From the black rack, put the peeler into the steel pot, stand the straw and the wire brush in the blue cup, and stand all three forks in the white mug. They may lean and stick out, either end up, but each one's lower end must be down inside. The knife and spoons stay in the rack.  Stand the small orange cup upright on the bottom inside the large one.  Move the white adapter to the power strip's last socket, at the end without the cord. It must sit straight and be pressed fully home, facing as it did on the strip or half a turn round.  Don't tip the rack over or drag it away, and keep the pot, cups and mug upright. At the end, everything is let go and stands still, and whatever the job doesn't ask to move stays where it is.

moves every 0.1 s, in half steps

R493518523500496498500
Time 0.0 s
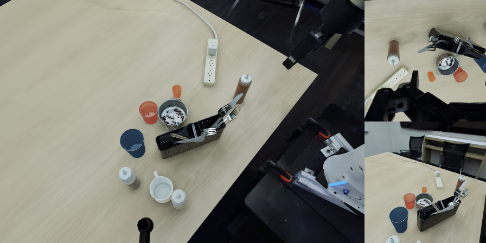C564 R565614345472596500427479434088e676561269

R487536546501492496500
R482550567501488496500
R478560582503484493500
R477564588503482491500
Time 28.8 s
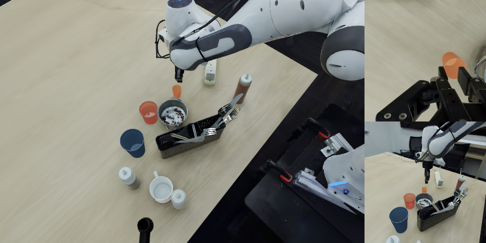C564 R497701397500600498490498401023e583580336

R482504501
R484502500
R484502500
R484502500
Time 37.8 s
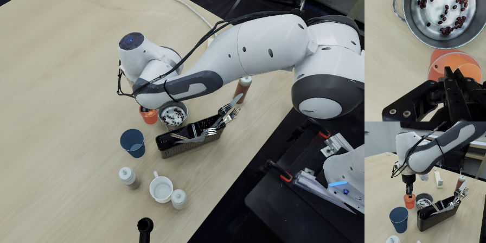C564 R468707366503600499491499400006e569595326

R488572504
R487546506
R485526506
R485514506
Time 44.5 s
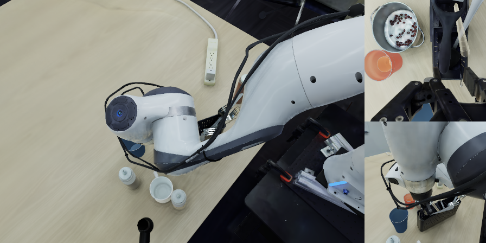C564 R482683326514595527533521408037e581570303

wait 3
R503526510
R505556519500502500500
R503562522
R507570521
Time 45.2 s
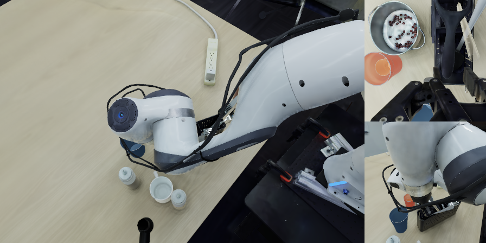C564 R483689329515595527533521408037e579572304

R511566517
R510544511
R509526507
R507508505
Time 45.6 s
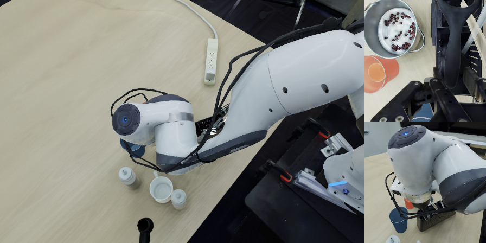C564 R483696330516595527533521408037e577575304

R507500503
R507500503
R507500503
R508500501498502502464
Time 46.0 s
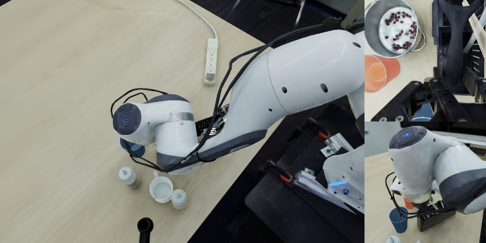C564 R483696331515595527533521408037e577575304

R510498499498502502464
R510496497498500500467
R511496492498500500476
R507498491498500498479
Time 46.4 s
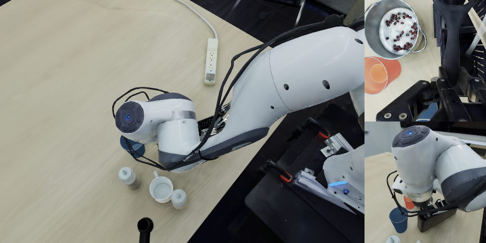C564 R483696331514595527532521408022e578574305

R505500493500500498479
R504500497500500498479
hold
hold
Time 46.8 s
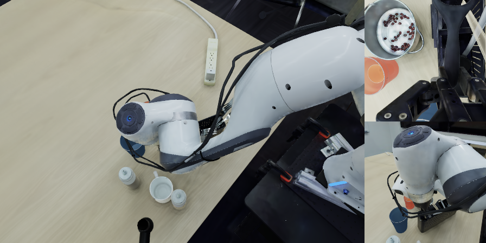C564 R484696330514595526532521408022e578573305

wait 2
R493460509
R488422514
R480414515490486503490
R474422512481472505490
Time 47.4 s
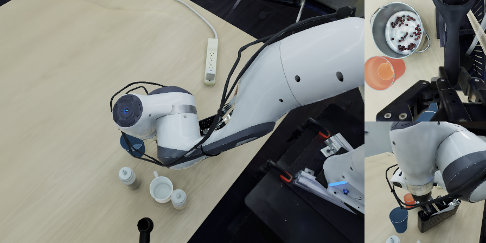C564 R483689332513596526534520408022e580571306

R475442512473460506490
R480462513466454505490
R483478519465452507490
R483486521463450510490
